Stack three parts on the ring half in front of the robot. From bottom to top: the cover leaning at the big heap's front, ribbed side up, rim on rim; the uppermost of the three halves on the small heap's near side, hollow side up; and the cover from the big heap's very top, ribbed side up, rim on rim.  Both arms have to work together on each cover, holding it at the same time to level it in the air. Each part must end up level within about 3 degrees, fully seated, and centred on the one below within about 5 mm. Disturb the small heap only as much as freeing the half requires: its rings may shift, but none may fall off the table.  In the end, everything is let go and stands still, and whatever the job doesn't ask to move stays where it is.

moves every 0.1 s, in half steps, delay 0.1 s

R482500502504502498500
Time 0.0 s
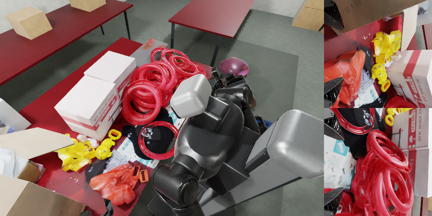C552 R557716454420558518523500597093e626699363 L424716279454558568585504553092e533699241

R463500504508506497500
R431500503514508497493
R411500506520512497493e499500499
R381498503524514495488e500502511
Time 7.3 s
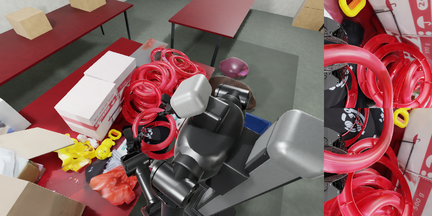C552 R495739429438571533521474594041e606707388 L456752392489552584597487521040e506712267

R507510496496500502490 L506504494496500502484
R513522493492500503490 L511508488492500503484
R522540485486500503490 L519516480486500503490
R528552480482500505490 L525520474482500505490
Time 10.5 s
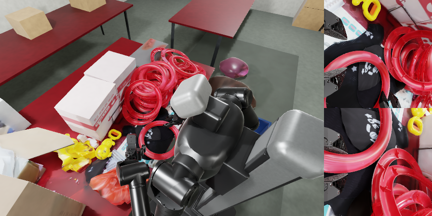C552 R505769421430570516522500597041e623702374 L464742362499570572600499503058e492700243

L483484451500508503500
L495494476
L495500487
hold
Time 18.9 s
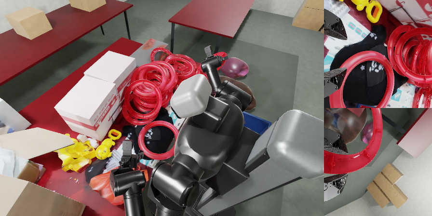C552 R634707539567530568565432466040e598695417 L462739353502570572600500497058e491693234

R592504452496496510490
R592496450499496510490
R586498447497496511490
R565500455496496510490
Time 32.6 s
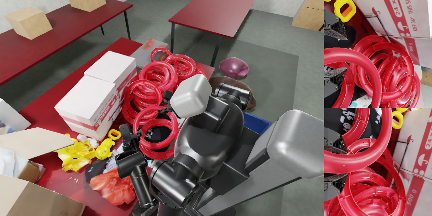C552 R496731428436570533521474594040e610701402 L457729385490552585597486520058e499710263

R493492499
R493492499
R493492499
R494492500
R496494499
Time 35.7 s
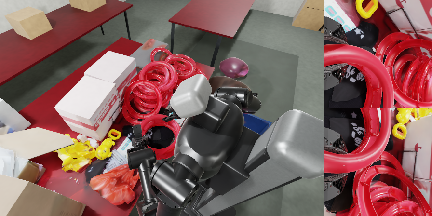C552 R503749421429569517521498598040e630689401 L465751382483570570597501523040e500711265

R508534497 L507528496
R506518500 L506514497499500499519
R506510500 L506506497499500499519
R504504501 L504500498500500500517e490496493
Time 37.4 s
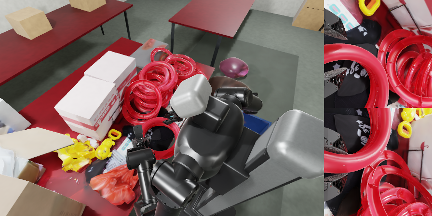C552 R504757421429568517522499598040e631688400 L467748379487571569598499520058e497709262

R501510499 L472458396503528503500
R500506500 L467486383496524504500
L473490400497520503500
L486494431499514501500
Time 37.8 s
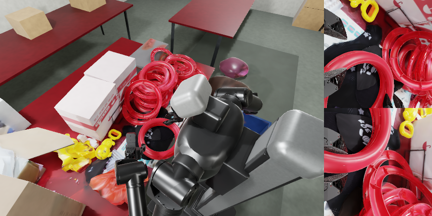C552 R505759421429568516522499598040e631688399 L463739362498569572600500502058e488698243

L486500448497508503500
L498500476
L498502490
hold
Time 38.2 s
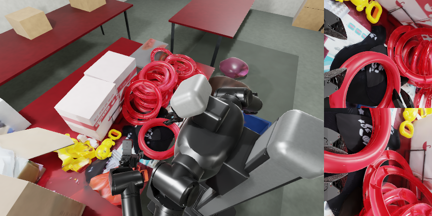C552 R505759421429568516522499598040e631688399 L461738354501570571600501497058e487691233

hold
R499500499501500501520
R499500499501500501520
R501502499500500500517
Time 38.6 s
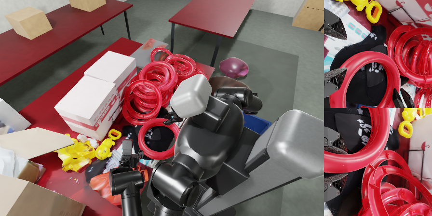C552 R504758421428568517522499598047e631688399 L461739354502570571600501497058e487691233

R503504500501500499507
R501482501
R500458500
R509418511
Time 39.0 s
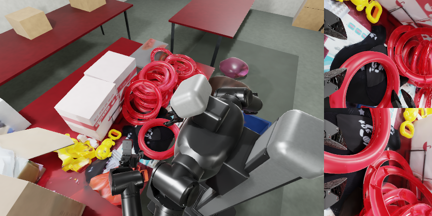C552 R505757420429569517522499598059e632687399 L461738354502570571600501497058e487691233

R520398522
R558410555
R591432581e573422470
R603460584e565432457
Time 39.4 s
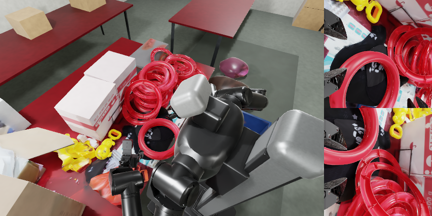C552 R512740426428567515521500598059e639679400 L461738354502570571600501497058e487691233

R588466573
R559476551
R543486539
R520492519
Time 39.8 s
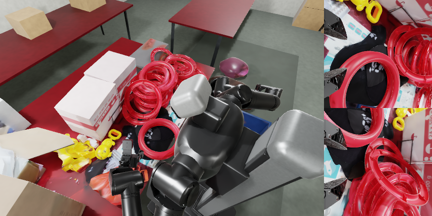C552 R527734438428568516521499598059e648669393 L461738354502570571600501497058e487691233

R507496510
hold
hold
hold
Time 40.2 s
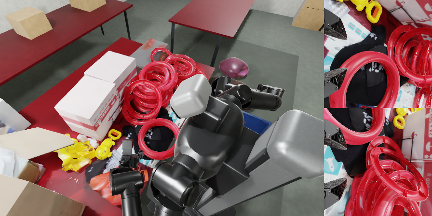C552 R529734440429568517522499598059e649668392 L461738354502570571600501497058e487691233

hold
hold
hold
hold
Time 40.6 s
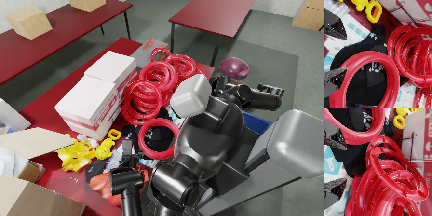C552 R529734440429568517522499598059e649668392 L461738354502570571600501497058e487691233

hold
hold
hold
hold
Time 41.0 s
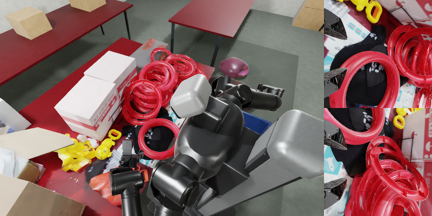C552 R529734440429568517522499598059e649668392 L461738354502570571600501497058e487691233

hold
hold
hold
hold
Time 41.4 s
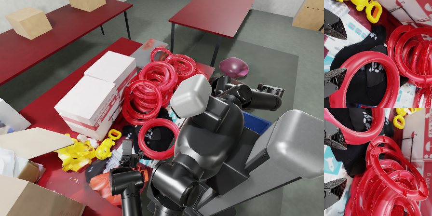C552 R529734440429568517522498598059e649668392 L461738354502570571600501497058e487691233

done
